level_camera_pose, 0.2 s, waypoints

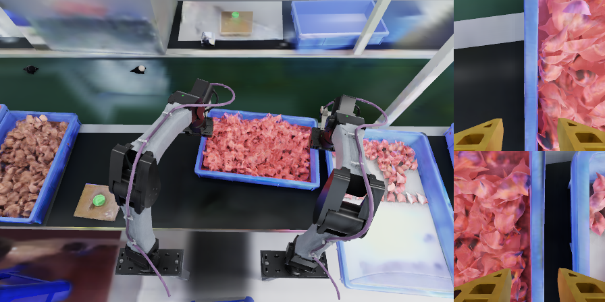R 313 774 453, 4 94 34, 99 0 -14, 30. L -100 770 503, 3 96 28, 99 0 -13, 36. Camera 894, -1 88 48, 100 1 0
R578693363504594534599500486030 L475692376503596528599500487036

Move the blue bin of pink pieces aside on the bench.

R579697363504594534599500486030 L475696376504596528599500487036
